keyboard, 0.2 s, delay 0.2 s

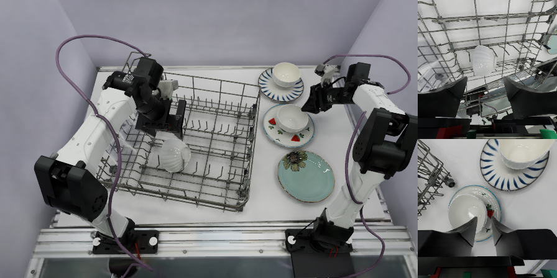R 376 757 585, -56 65 51, 78 21 59, 36. L -131 658 403, 28 94 22, 95 -22 -23, 88. Camera 856, 0 87 50, 100 0 0

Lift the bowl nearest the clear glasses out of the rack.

R> f1 x1 L> a2 f5 s1 k1 q1
